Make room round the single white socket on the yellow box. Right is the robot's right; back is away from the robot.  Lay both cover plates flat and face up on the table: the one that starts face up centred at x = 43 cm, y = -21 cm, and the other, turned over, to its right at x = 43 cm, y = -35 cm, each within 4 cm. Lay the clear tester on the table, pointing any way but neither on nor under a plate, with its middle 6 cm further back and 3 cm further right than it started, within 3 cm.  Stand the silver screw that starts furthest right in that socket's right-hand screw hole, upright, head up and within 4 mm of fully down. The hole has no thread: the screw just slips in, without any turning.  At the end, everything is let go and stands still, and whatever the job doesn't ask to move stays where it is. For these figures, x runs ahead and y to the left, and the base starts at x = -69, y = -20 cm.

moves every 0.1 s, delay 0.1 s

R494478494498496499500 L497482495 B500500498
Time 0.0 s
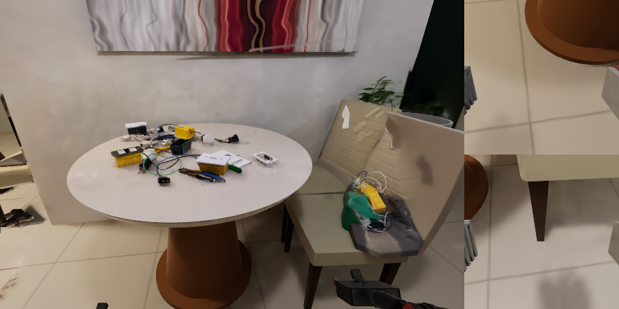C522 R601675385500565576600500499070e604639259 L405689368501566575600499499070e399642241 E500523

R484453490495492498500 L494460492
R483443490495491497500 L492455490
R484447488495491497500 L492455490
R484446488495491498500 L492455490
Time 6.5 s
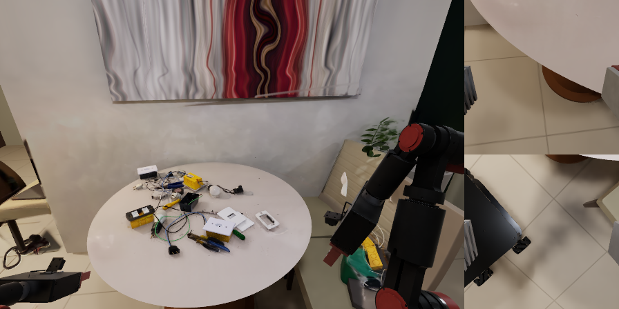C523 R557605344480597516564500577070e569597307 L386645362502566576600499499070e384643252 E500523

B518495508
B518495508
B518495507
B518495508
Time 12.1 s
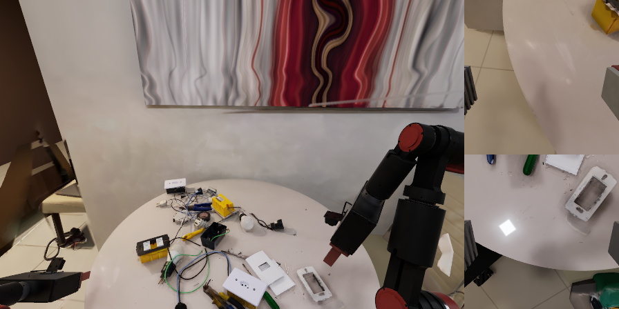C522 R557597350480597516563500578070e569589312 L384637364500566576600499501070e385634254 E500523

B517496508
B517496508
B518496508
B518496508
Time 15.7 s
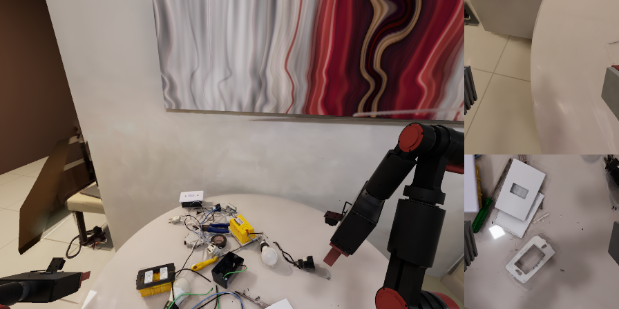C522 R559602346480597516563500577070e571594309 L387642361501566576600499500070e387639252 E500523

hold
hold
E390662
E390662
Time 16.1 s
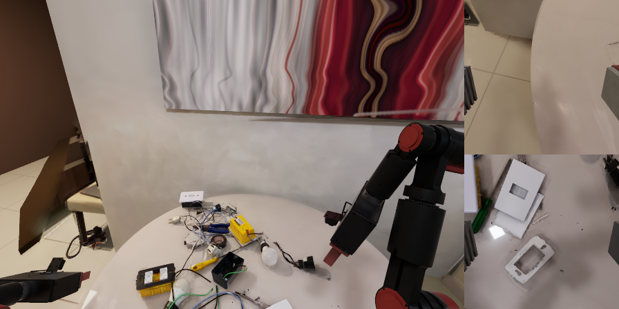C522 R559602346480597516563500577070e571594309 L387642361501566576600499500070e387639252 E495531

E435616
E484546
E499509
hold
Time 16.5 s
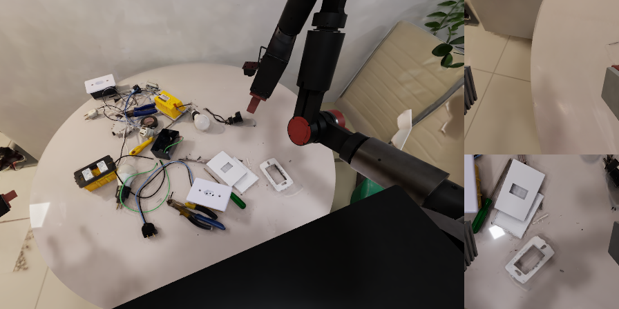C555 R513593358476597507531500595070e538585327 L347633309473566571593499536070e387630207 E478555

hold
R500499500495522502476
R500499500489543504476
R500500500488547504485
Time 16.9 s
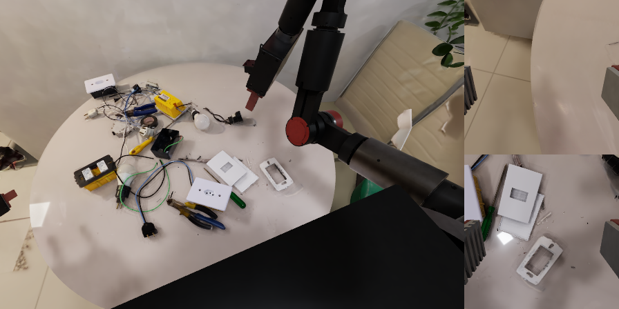C555 R513593358476597508560509579051e536585326 L347633309473566571593499536070e387630207 E478555

R500500500488547504495
R500499500488546504500
R500499500488547504500
R500499500494526502500
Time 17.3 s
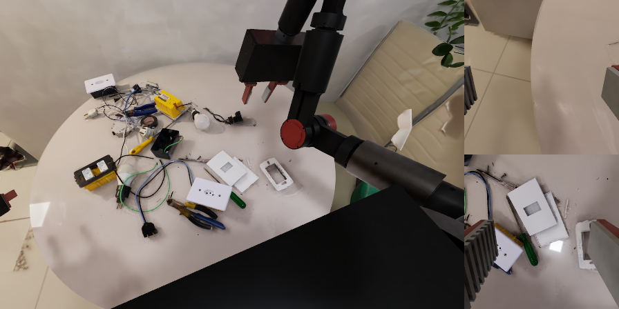C555 R513593358475597508596523515048e534584324 L347633309473566571593499536070e387630207 E478555

R500499500499504500500
hold
Re495498496
Re493498494
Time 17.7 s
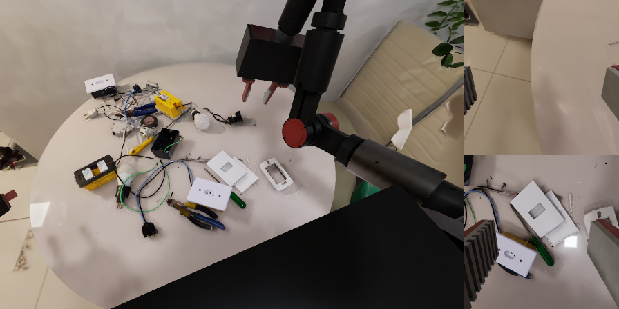C555 R513593358476597508597523511047e535584325 L347633309473566571593499536070e387630207 E478555

Re493498494
R500500500e500500500
R500501501499502500500e501501500
R499503501499505500500e501502500
R499505502499506500500e500503499
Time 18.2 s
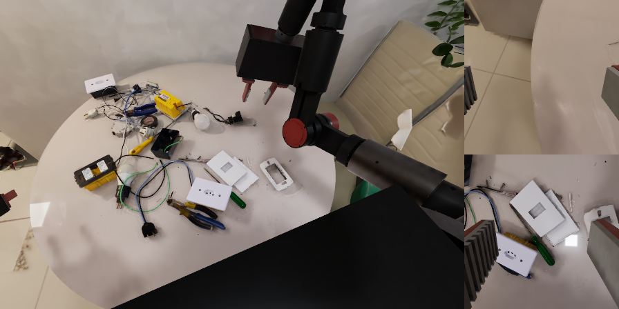C555 R513593358476597508597523507047e535585325 L347633309473566571593499536070e387630207 E478555

R499506503498508500500e500503498
R499507504497510500500e501503498
R499509504497512500500e501504498
R499510504497514499500e501505498
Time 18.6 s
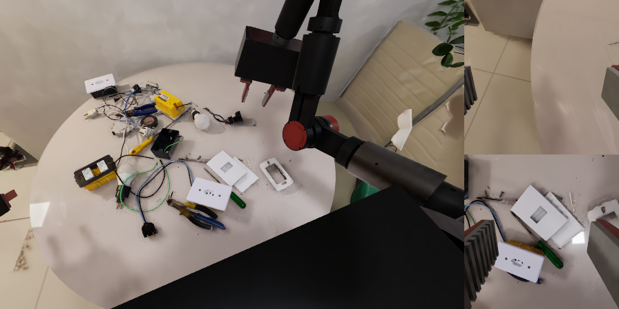C555 R512597360477597509597524491047e535587324 L347633309473566571593499536070e387630207 E478555

R498511505496514499500e501505498
R498513505496516500500e502506497
R498515505496518500500e502508496
R498515506496518499500e502508496
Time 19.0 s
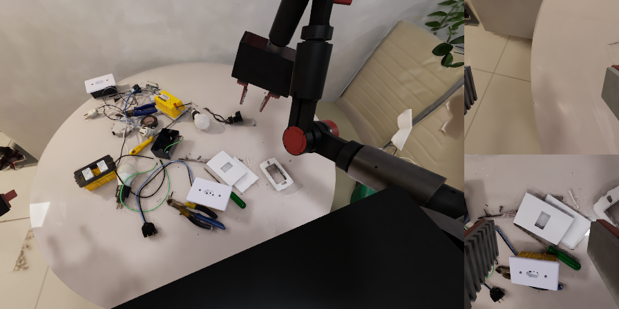C555 R512601362480598508593522469047e535589323 L347633309473566571593499536070e387630207 E478555

R498516506496519499500e502507496
R498517505496520500500e502508496
R498518505496521500500e502509496
R498519505496522500500e502508495
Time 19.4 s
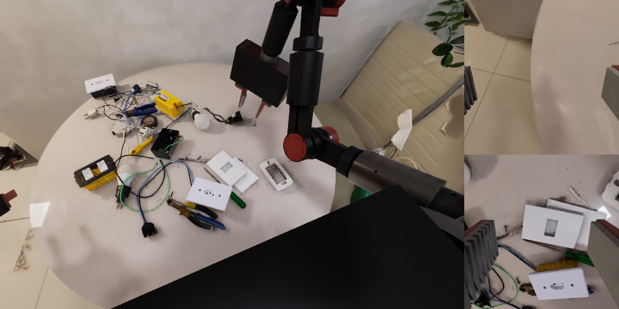C555 R511610364483598508576518437047e536593321 L347633309473566571593499536070e387630207 E478555

R498519505496522500500e502508495
R498520504496522499500e503508495
R498520504496522499500e503508495
R498521504496523500500e503509495
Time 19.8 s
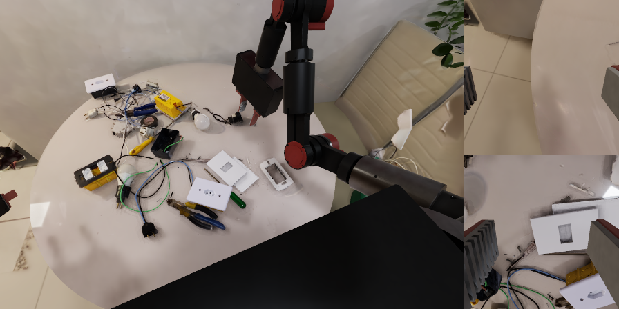C555 R510617366486599507553513416047e537596319 L347633309473566571593499536070e387630207 E478555

R498521503497523500500e503509494
R498521502497522499500e502509494
R498522502497522499500e503508494
R498521502497522500500e503508494
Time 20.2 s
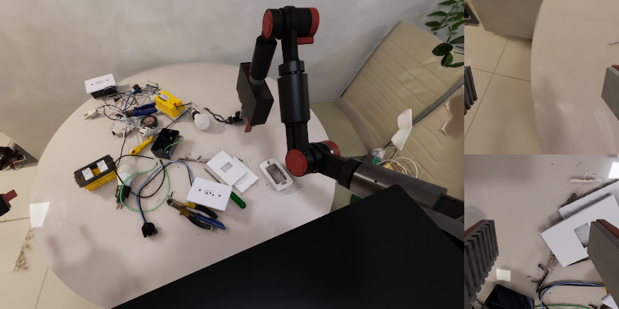C555 R509628368490599507516508402047e538600316 L347633309473566571593499536070e387630207 E478555

R498521501497522500500e503508494
R498520500497521500500e503508494
R498520499498520500500e503508494
R499520499498520500500e503507494
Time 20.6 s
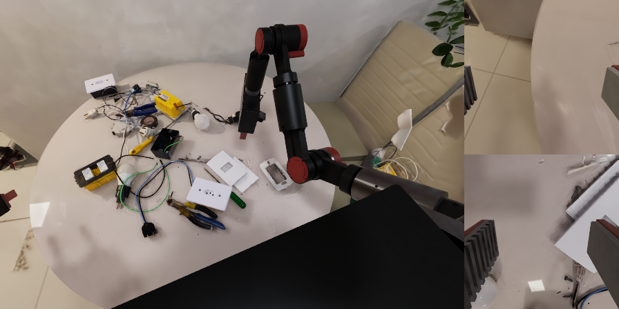C555 R508635368491599506487505401047e539603314 L347633309473566571593499536070e387630207 E478555

R499519499498519500500e502506495
R499517499498517500500e502505495
R499516499498516500500e502504496
R499515499498515500500e502504496
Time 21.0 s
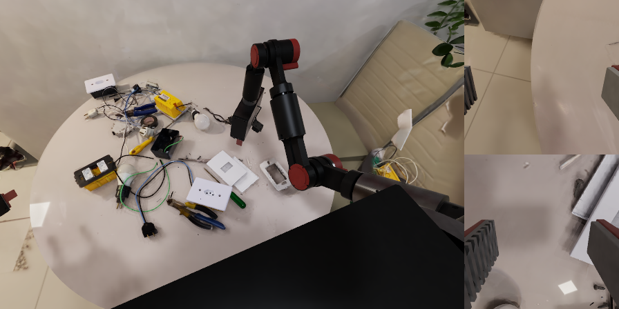C555 R507644368493600505456501410047e540607312 L347633309473566571593499536070e387630207 E478555

R499514498499513499500e502504496
R499512498499512499500e502504496
R499511499499511500500e502503497
R500509499499509500500e501503497
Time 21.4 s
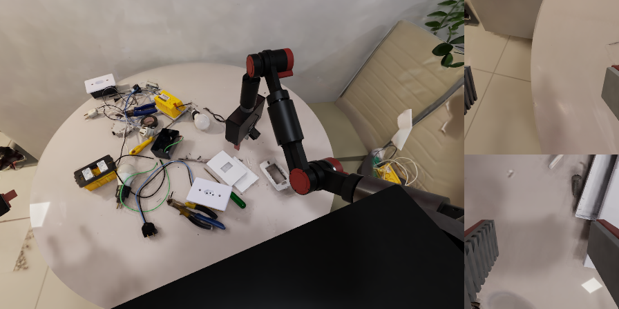C555 R507649367495600505442501419047e541608310 L347633309473566571593499536070e387630207 E478555

R500507499499506500500e501502497
R500505499500504500500e501502498
R500503499500503500500e501501499
Re500500500
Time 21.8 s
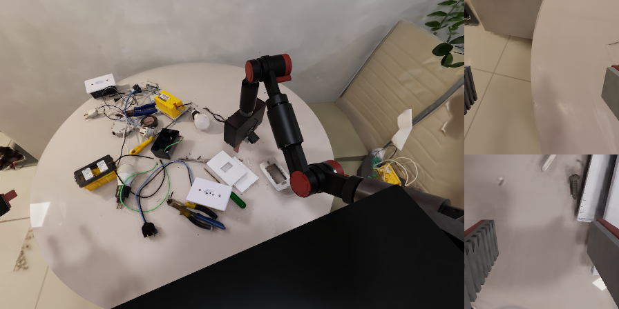C555 R507652367495600504435500424047e541609309 L347633309473566571593499536070e387630207 E478555

hold
hold
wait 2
R500501500500500500471
R499503500500500500471
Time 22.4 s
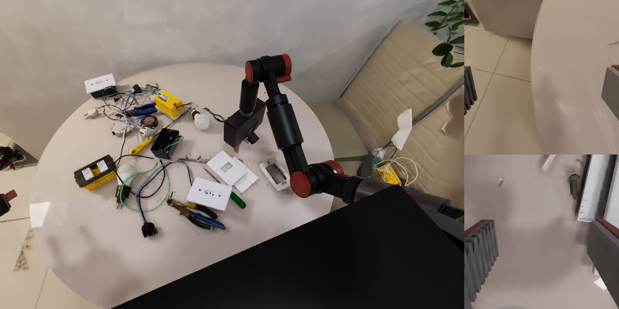C555 R507652367495600504434500425038e542609309 L347633309473566571593499536070e387630207 E478555

R499504500500500500480
R499504500500500500492
R499504500e493498494
R500504500e492498493
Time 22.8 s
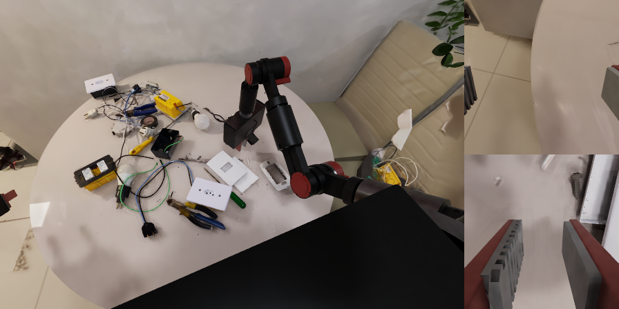C555 R507654367495600504434500425020e541610309 L347633309473566571593499536070e387630207 E478555

R499503499
R499503500
R499504500
R499504500
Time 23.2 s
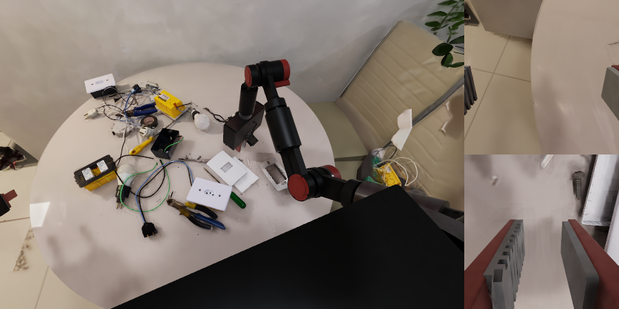C555 R506656367495600504434500425019e540609307 L347633309473566571593499536070e387630207 E478555

R500504500
R499504500e494498495
R499505500e494498494
R498503499
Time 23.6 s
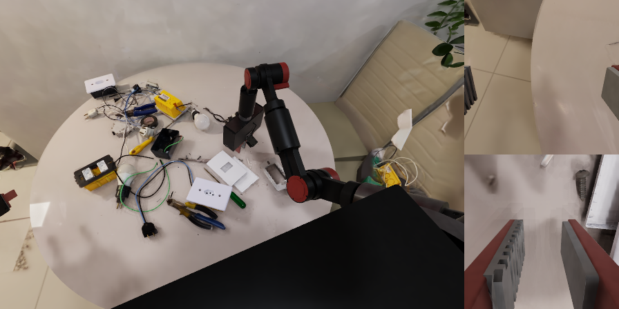C555 R506657367495600504434500425019e539609306 L347633309473566571593499536070e387630207 E478555

R500503500
R500504500
R499504500
R499504500
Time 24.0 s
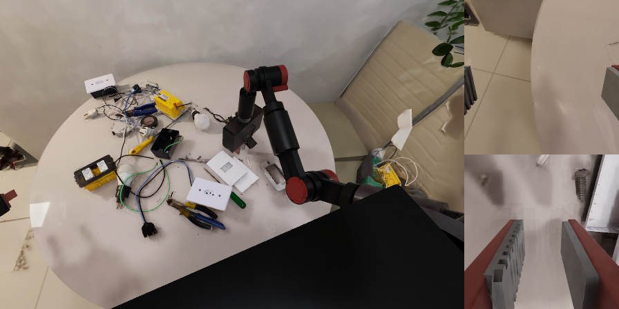C555 R506659367495600504434500425019e538609305 L347633309473566571593499536070e387630207 E478555

R500504500
R500503499e495498495
R499503499e494498495
R498504499
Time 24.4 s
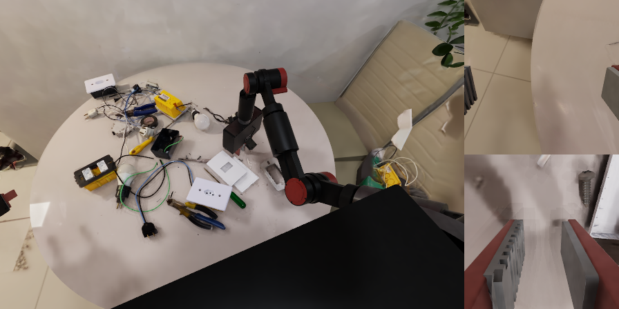C555 R505661367495600504434500425019e538609304 L347633309473566571593499536070e387630207 E478555

R499504499
R499504499
R498502498
R498500497
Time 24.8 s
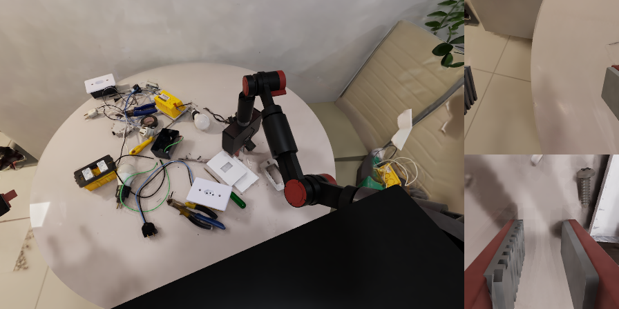C555 R505662367495600504434500425019e537610303 L347633309473566571593499536070e387630207 E478555

R497500497
R497500497
R497500497e494497494
R497500497e493497494
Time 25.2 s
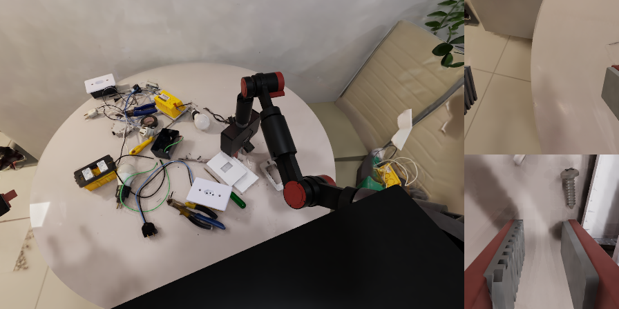C555 R504662365495600504434500425019e537610302 L347633309473566571593499536070e387630207 E478555

R497500496
R497500497
R497500497
R497500497
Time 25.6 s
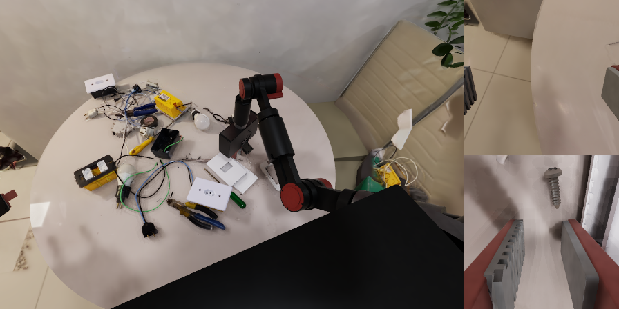C555 R503662364495600504434500425019e535609300 L347633309473566571593499536070e387630207 E478555

R497500497
R497500497
R499500498
hold
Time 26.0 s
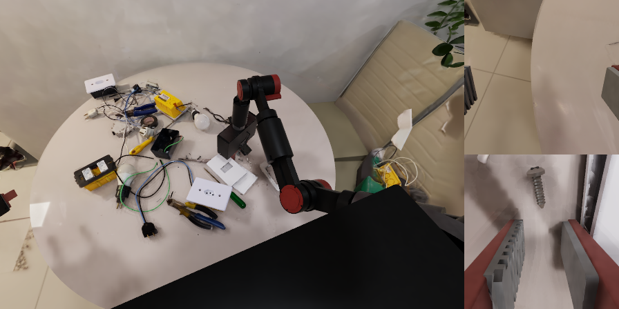C555 R502663363495600504434500425019e534609300 L347633309473566571593499536070e387630207 E478555

hold
hold
R501499499500498500500
R503499498500496500500
R504500498500495500500
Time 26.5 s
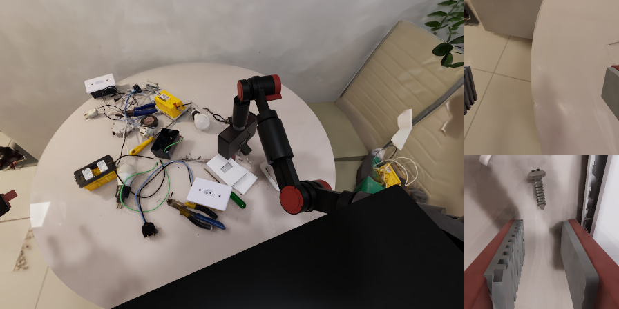C555 R502662363495600504436500423019e535609299 L347633309473566571593499536070e387630207 E478555

R504500498500495500500
R502500498
R502500498500497500500
R503499498500496500500
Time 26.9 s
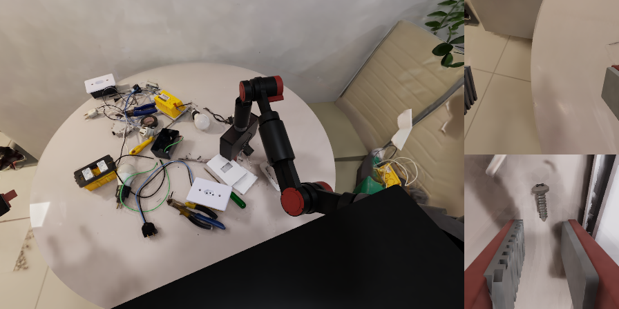C555 R503663362495600504440500420019e535610299 L347633309473566571593499536070e387630207 E478555

R504499498500496500500
R504500497500495500500
R503500498500497500500
R503500498500498500500
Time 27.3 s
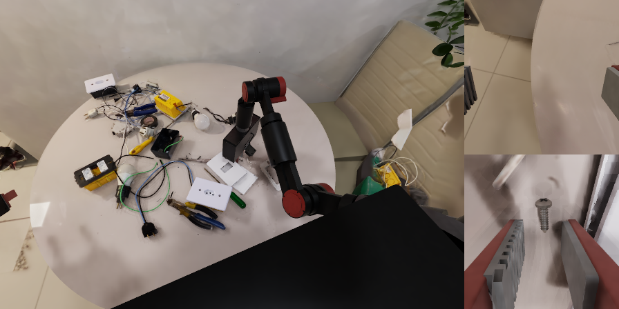C555 R504662361495600504445500417019e536611298 L347633309473566571593499536070e387630207 E478555

R503499498
R504499498499498500500
R504500498500497500500
R503500498
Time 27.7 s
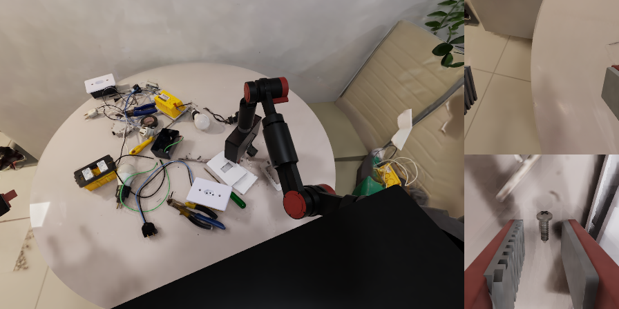C555 R506662360495600503447500415019e537612298 L347633309473566571593499536070e387630207 E478555

R503500497
R503500498
R503500498
R504499497
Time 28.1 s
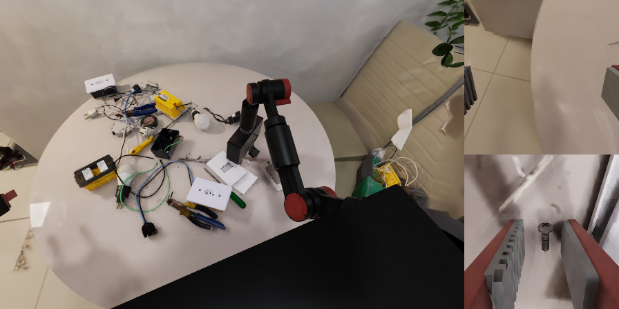C555 R507663359495600504447500415019e537613297 L347633309473566571593499536070e387630207 E478555

R503499498
R502500498
R503501498
R504501498
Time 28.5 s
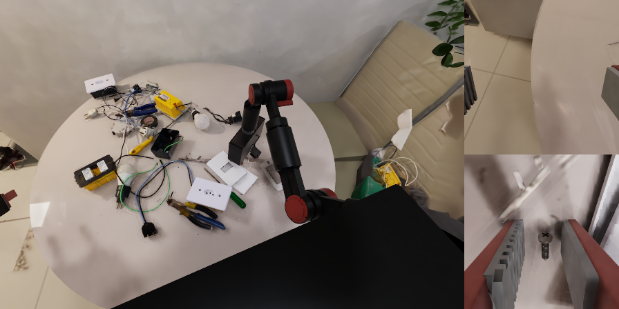C555 R508663359495600504447500415019e538614296 L347633309473566571593499536070e387630207 E478555

R503500498
R501501499
R501503499
R501503499
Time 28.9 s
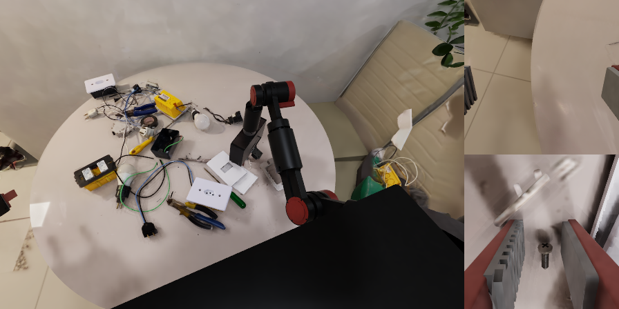C555 R509663358494600504447500415019e538614295 L347633309473566571593499536070e387630207 E478555

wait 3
R500499500
R500498499
R501498499
hold
hold
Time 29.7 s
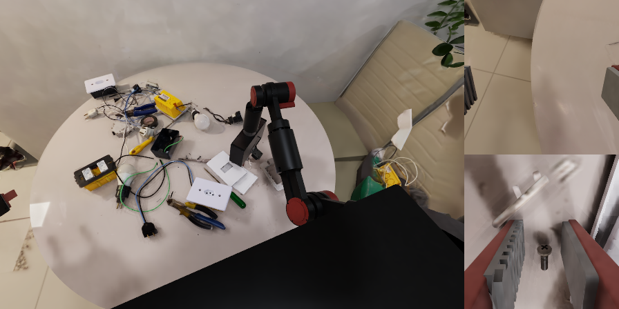C555 R509663358495600504447500415019e538615295 L347633309473566571593499536070e387630207 E478555

hold
R498500500
R497501501
R497501501
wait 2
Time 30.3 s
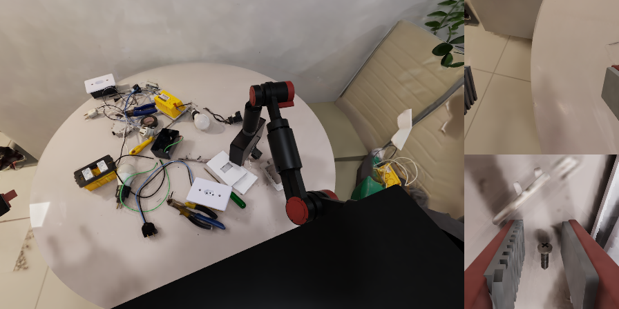C555 R509663358495600503448500415019e538614295 L347633309473566571593499536070e387630207 E478555

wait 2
R500500501500501500495
R500500501500501500495
R500500500500500500495
R500500500500500500495
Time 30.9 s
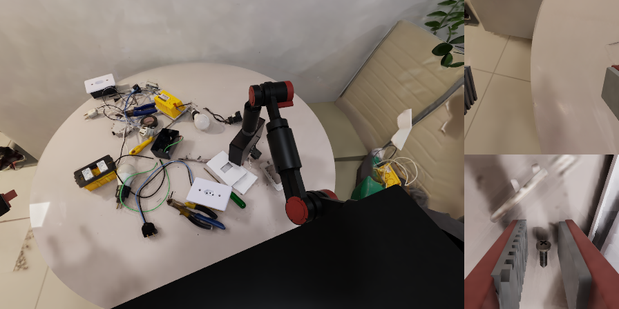C555 R508663358495600503448500415015e538614295 L347633309473566571593499536070e387630207 E478555

R500500500500500500495
R500500500500500500495
R500500500500500500495
R501500500500500500495
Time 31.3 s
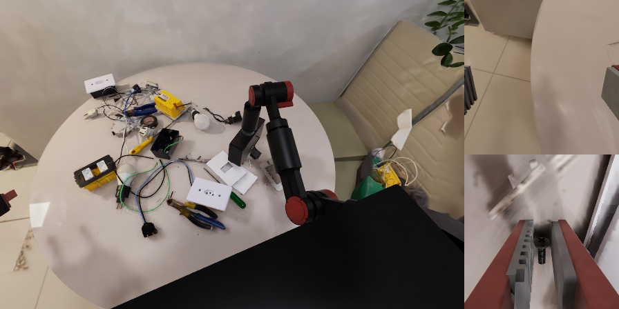C555 R508663358494600504448500415008e538614295 L347633309473566571593499536070e387630207 E478555

R500499500500500500495
R500500500500500500495
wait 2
R499477497500500500509
R497455493
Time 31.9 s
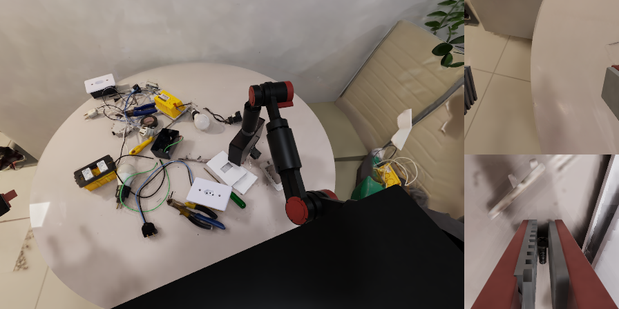C555 R509661357495600502447500415006e537613296 L347633309473566571593499536070e387630207 E478555

R492451485
R489456476
R487457474
R487457473
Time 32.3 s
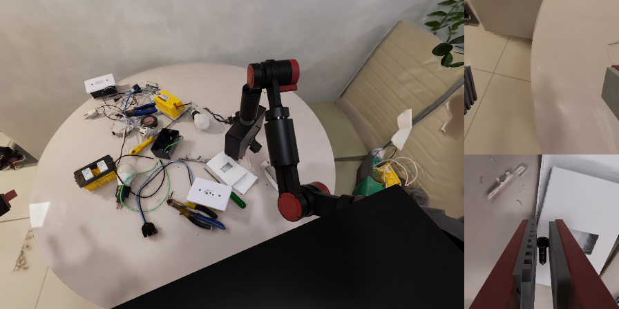C555 R505643350495600503447500415006e532609296 L347633309473566571593499536070e387630207 E478555

R488457472
R487458473
R492475485502476499500
R498494497503453499500
